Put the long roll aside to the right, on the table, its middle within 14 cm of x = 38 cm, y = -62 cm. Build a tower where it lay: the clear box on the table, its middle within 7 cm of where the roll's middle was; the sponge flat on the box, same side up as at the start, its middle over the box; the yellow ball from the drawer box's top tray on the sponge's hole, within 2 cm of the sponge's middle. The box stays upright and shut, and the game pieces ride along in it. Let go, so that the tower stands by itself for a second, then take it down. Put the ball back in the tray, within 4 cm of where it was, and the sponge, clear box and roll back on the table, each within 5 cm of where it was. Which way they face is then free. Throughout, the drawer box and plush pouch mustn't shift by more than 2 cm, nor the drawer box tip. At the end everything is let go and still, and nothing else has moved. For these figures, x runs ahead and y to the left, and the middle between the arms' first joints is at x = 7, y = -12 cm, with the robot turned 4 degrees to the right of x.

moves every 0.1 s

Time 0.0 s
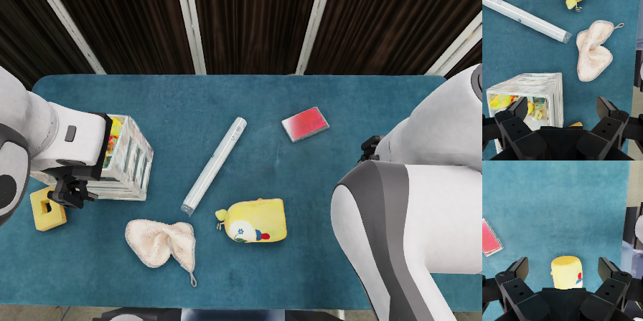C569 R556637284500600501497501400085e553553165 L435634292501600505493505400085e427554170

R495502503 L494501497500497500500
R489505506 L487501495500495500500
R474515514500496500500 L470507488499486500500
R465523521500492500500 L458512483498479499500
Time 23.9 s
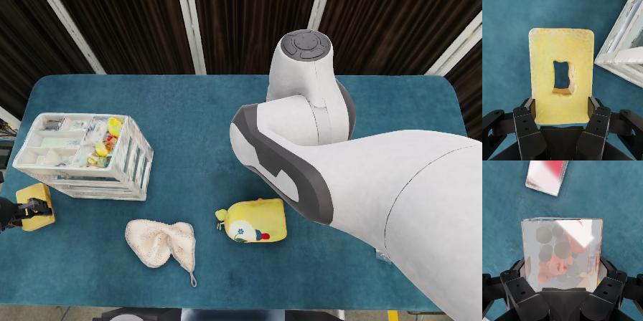C569 R519671324500600499566499425078e548549225 L370694282507599510591490539058e418547221

R434518516500510500490
R437525512500510500490
R438529508500509500490
R446535500500506500490
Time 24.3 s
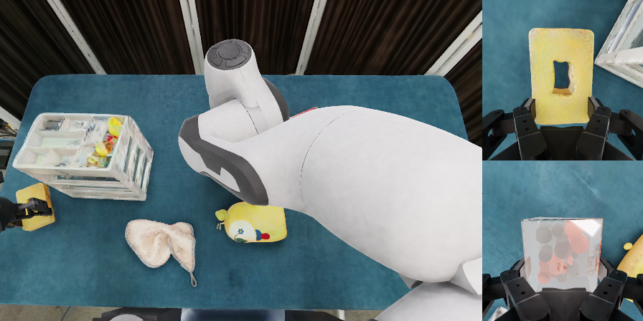C569 R493681327500600499555499417078e541555239 L370694282507599510591490539058e418547221

R453537496500505500490
R473532496501503500490
R487526499
R499518501
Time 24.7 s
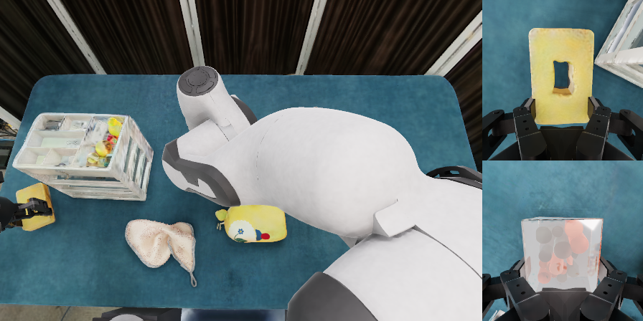C569 R483694325501600500552499415078e535561246 L370694282507599510591490539058e418547221

R500515501
R498509501500500501514
R498506501500500501507
R499503501500500501507
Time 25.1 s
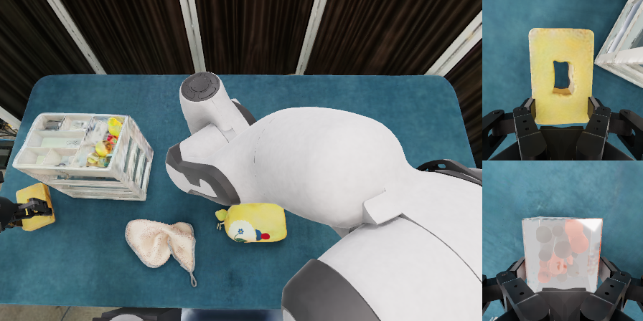C569 R483697325500600500552500415084e535562248 L370694282507599510591490539058e418547221

R499502501
hold
hold
hold
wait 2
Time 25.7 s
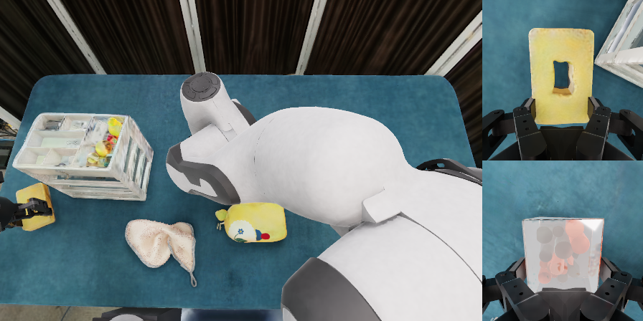C569 R483697325500600500552500415085e535562248 L370694282507599510591490539058e418547220

hold
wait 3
R500497500 L499493497
R500494500 L498487494501499500490
R500485499 L499471483
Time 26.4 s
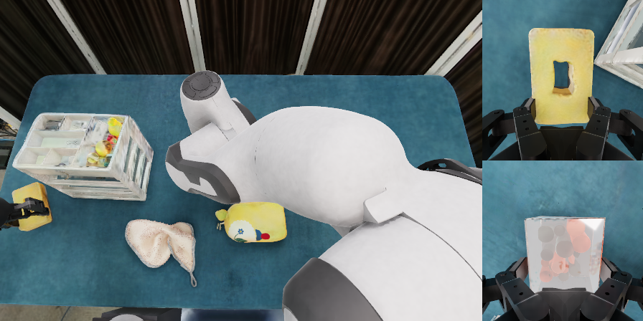C569 R483696325499600500552500415085e535562248 L369691281507599511591489540058e421546215

R501478499 L501461473
R508473497 L509448466
R516473495 L515443464
R536474489 L528441469499506501490
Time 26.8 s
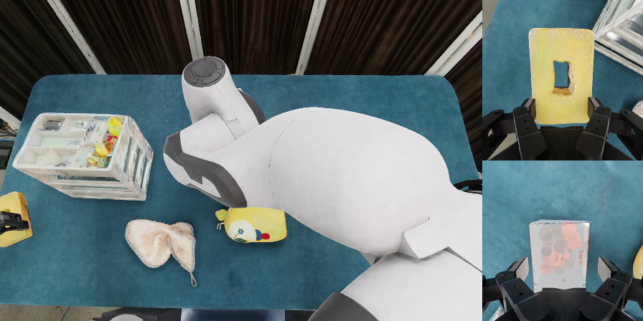C569 R487685325500600500552500415085e539557241 L374670269508599512592489538058e438548188

R551474485 L535442474499511501490
R565478481 L545448485499515501490
R568483482 L548453491499517501490
R568487483 L554461502499519500490
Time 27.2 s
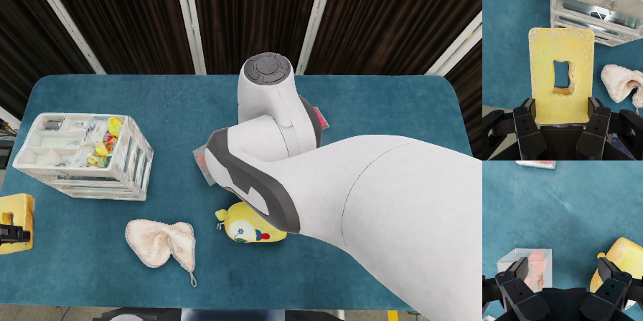C569 R513677319500600500552500415085e547549226 L392648264509599510598490515058e455563163

R569487485 L557464509499521500490
R562488486 L559472518499523500490
R554491487 L559478522499524501490
R534496491 L558488528499524501490
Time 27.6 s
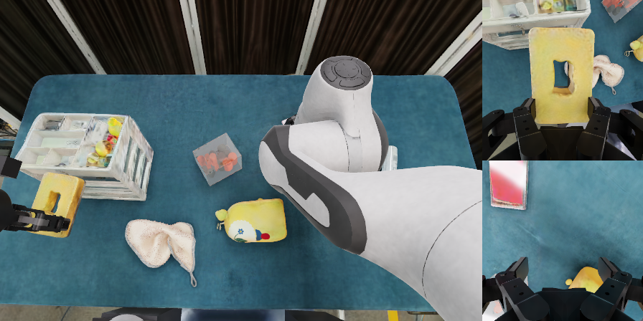C569 R538673314500600500552500415085e552546216 L418637272512599506597490479058e448566156

R521499494 L557492532499524501490
R507500497 L556500537499524500490
R502500499 L554504539500524500490
L551512541500524501490
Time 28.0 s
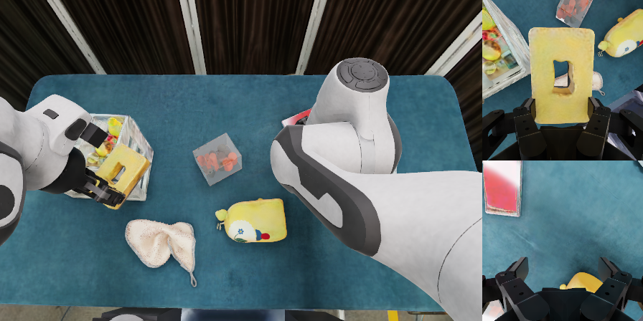C569 R542673313500600500552500415085e552546215 L442637287513599500582489444058e437555169

L550516542500523501490
L547523542500520500490
L544527543500519500490
L539534541500517501490
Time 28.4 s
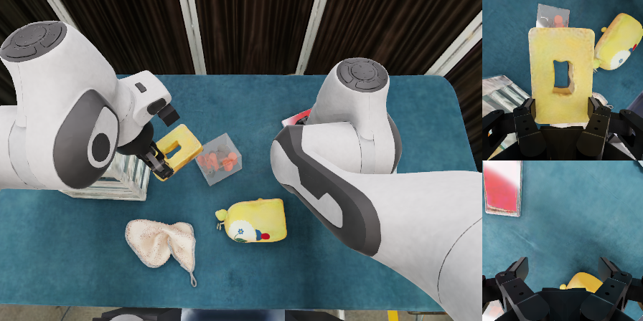C569 R542673313500600500552500415085e552546215 L462648304513599496561489422058e434546195

L538539540500515501490
L531547536500509501490
L526552532500503501490
L517554523
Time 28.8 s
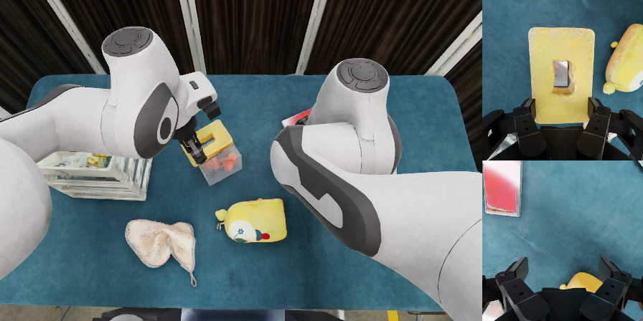C569 R542673313500600500552500415085e552546214 L474668318512599494552489415058e436547222

L512553517
L504540508
L500529504
L498516501
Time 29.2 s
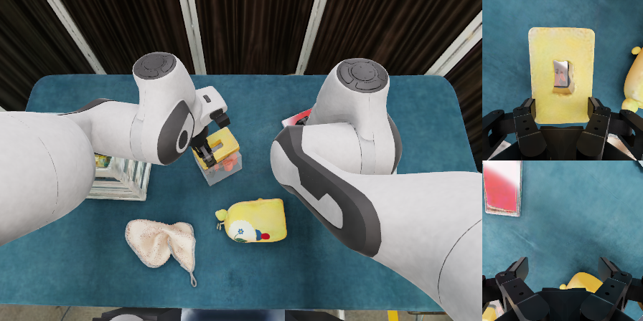C569 R542673313500600500552500415085e552546214 L477684321512599494552489415058e437551237

L498512500
L499508500501500500527
L499505500501500500527
L499502500501500501527
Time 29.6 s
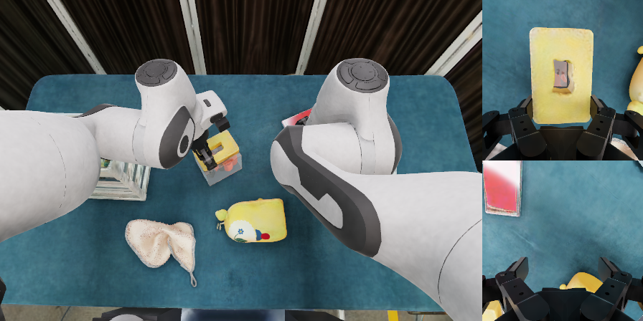C569 R542673313500600500552500415085e552546214 L477687321512599495552489415070e437551239

L499501500500500501520
L499500500500500501511
hold
hold
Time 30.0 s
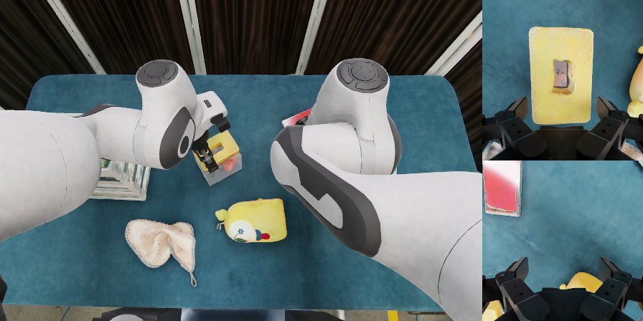C569 R542673313500600500552500415085e552546214 L477687321511599495552490415085e437551239

hold
L499497500
L500494500
L500487500
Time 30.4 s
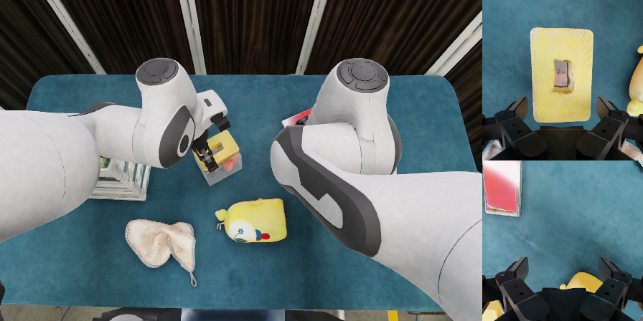C569 R542673313500600500552500415085e552546214 L476686321511599495552490415085e437551238

L500482499
L495472499
L491466498
L476457499500505497500
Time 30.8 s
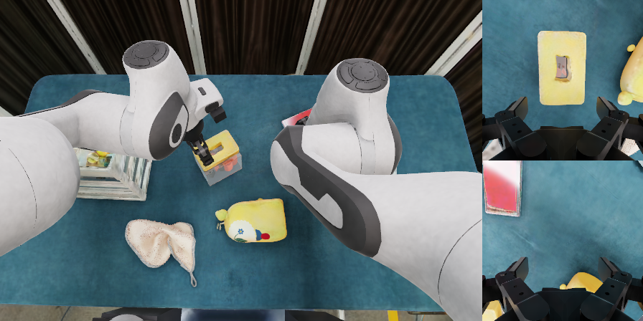C569 R542673313500600500552500415085e552546214 L474674321511599495551490414085e436548229

L466452499500509495500
L457449499499515492461
L458450499499520490461
L455456500497523488465
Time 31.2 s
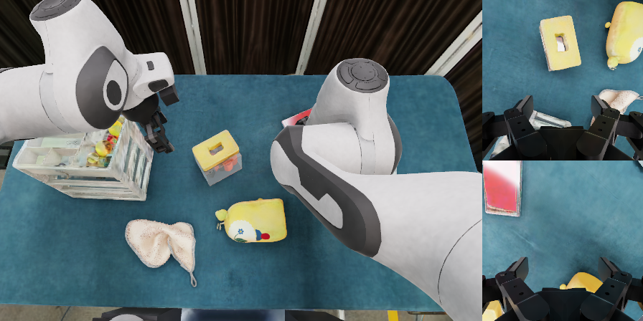C569 R542673313500600500552500415085e552546214 L456653321520598491527485405067e433545218

L448462500496525488474
L441476498495524489484
L439486497495523490493
L445501496496518493500
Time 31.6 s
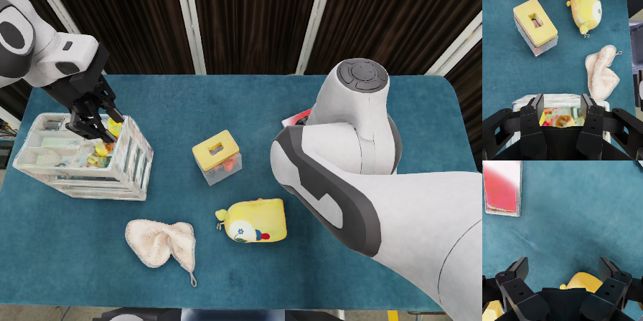C569 R542673313500600500552500415085e552546214 L431644319529593476491478403046e428546221

L453504496497512495500
L472506497499507497500
L484506497499503499500
L495504500
